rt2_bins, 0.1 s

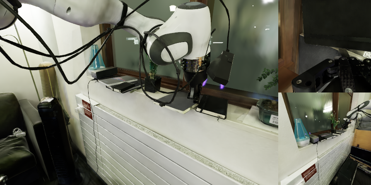R 738 -284 27, 44 5 -90, -88 -15 -44, 0. Camera 191 -484 264, 69 63 -35, 67 -74 -2

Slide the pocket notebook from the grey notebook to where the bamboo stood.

0 129 122 128 128 128 128 255
